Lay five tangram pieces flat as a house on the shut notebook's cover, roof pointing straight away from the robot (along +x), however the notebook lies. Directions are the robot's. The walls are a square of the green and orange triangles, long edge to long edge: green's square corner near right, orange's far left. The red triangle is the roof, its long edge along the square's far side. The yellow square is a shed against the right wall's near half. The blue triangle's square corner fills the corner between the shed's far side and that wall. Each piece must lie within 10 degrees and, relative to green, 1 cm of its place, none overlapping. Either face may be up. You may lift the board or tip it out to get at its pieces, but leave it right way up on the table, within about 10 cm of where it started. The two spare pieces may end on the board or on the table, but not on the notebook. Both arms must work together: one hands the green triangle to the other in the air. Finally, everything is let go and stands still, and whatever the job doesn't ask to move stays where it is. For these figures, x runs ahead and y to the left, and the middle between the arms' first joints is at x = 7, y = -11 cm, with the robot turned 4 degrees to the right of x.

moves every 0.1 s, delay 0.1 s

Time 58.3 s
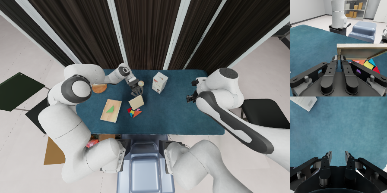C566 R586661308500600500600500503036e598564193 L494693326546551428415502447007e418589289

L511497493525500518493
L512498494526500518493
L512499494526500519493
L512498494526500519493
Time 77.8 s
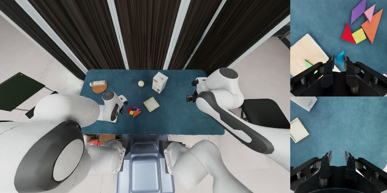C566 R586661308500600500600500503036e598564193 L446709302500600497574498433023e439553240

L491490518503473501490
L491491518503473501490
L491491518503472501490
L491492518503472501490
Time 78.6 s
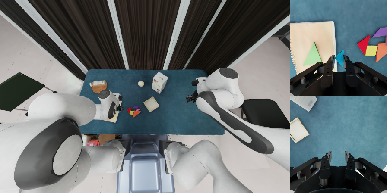C566 R586661308500600500600500503036e598564193 L439708304500600498599499483023e438553240

L490496519502473501490
L489497519502472501490
L489499519502472501490
L489500519502472501490
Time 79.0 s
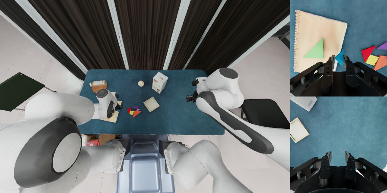C566 R586661308500600500600500503036e598564193 L436708305500600499599500511023e437553241

L489501519502473501490
L489502519502473501490
L488503519502473501490
L488504520502472501490
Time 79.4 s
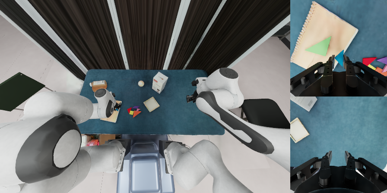C566 R586661308500600500600500503036e598564193 L434708306500600499592500539023e437553242

L488504520502473501490
L488504520502474501490
L490504520502480501490
L490504520502481501490
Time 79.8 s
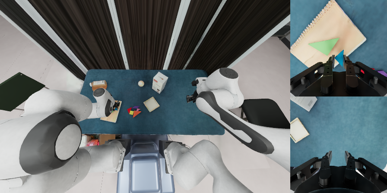C566 R586661308500600500600500503036e598564193 L431709307501600498577501564023e436554244

L490504520503480501490
L491503519503482501490
L493502518503488501490
L495501518503493501490
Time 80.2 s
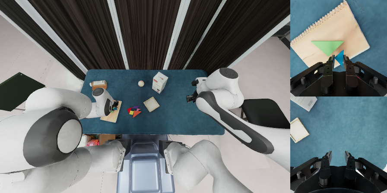C566 R586661308500600500600500503036e598564193 L429710308501600497567502575023e435554246

L496500518504496501490
L497500518504497501490
L497500518504498501490
L498500515503499501490
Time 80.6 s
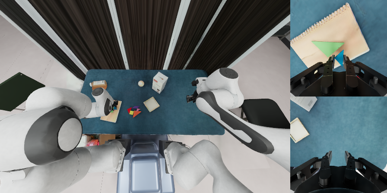C566 R586661308500600500600500503036e598564193 L428710310500600499563501577023e435555247

L499501510
L500501505
L501501501
hold
